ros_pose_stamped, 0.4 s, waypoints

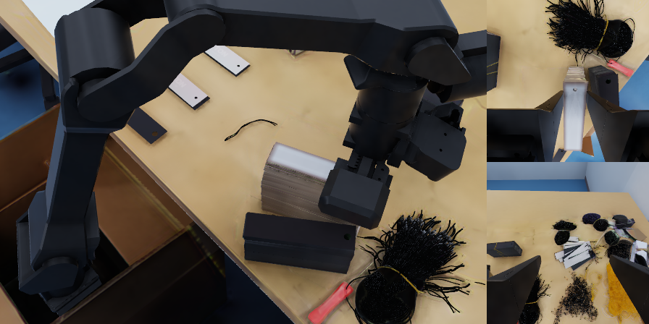R 353 -207 297, 78 0 -62, 1 -100 2, 86. L 313 34 114, 0 1 -100, -91 -42 0, 28. Camera -38 -146 725, 37 39 -84, 74 -68 0
right_pose: {position: {x: 0.3526, y: -0.2068, z: 0.2973}, orientation: {x: 0.900, y: 0.010, z: 0.435, w: 0.006}}
right_gripper: {position: 0.0860}
left_pose: {position: {x: 0.3129, y: 0.0336, z: 0.1143}, orientation: {x: -0.844, y: 0.536, z: 0.003, w: 0.004}}
left_gripper: {position: 0.0275}

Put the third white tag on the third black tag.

right_pose: {position: {x: 0.3526, y: -0.2068, z: 0.2976}, orientation: {x: 0.900, y: 0.010, z: 0.436, w: 0.006}}
left_pose: {position: {x: 0.3122, y: 0.0371, z: 0.1278}, orientation: {x: -0.844, y: 0.536, z: 0.001, w: 0.003}}
left_gripper: {position: 0.0223}
